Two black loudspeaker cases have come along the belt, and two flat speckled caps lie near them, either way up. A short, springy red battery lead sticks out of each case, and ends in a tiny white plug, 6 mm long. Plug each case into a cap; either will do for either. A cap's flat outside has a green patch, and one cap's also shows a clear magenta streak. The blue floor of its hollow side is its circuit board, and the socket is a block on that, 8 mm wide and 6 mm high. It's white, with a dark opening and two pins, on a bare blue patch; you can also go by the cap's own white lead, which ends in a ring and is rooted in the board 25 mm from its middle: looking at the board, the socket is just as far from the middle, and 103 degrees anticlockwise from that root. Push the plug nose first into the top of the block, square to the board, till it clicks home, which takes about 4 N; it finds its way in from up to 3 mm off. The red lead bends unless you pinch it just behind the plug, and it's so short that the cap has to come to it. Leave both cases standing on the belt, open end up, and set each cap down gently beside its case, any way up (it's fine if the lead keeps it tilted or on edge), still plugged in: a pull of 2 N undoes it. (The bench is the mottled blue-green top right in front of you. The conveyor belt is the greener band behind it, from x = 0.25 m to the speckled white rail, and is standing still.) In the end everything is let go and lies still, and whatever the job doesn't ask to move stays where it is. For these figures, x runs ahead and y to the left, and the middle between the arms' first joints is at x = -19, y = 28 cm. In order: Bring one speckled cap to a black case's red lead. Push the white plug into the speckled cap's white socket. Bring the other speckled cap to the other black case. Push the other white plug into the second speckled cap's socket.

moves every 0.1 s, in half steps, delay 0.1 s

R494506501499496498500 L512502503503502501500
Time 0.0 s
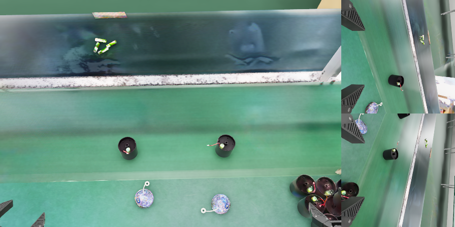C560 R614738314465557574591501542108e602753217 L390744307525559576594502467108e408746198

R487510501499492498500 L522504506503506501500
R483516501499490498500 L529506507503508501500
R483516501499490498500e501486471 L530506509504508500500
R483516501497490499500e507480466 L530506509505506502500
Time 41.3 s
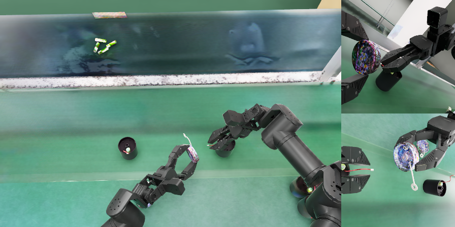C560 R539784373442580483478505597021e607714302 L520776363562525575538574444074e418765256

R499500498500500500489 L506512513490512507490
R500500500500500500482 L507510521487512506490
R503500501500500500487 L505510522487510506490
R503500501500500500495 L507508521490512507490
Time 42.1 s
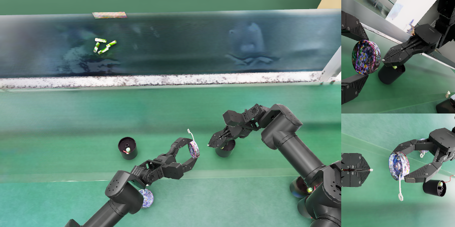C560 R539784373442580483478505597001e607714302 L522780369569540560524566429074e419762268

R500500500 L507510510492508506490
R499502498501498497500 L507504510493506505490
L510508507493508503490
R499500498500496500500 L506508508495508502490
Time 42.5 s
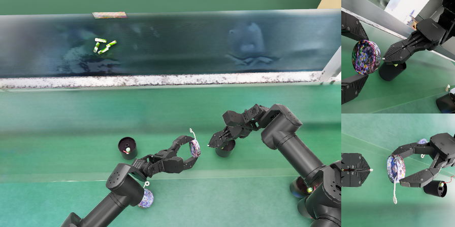C560 R539784372443580482477505597001e606714302 L524782371571546553517562423074e421760274

L505508507495506502490
R501500502501498497500 L506506504495504502490
L508506503495506502490
R497500499502496499500 L506506504495506502490
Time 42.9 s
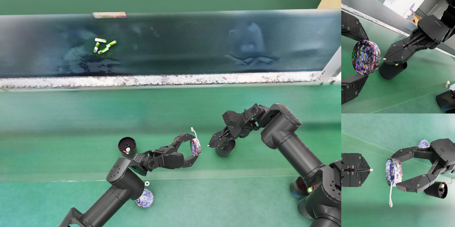C560 R539784373443580482476505597001e606714303 L525783372572550548512559420074e422758277

L504504505
R502500499499496498500 L505504502496504502490
L504506500496504502490
L503504503498504501490
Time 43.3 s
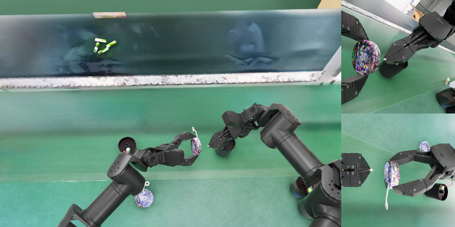C560 R539784372444581481474505596001e605714303 L525784374572552546510557419074e423757280

L506504499
L504504500496504502490
L504504498
L503504503498502501490
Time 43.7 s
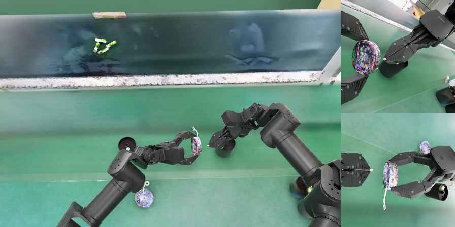C560 R539784372444581481474505596001e605714303 L525784374573553543508556418074e424756282

L506504499496504502490
L506504499
L505502502498504501490
L504506500496504502490
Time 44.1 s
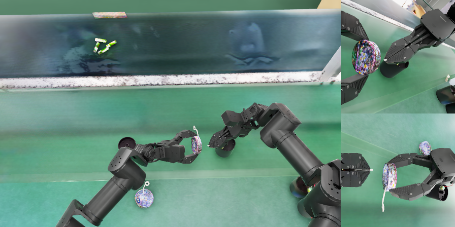C560 R539784372445581481474505596001e605714303 L526785375573555540506554416074e425755283

L503504501
L504504498496502502490
L504504498
hold
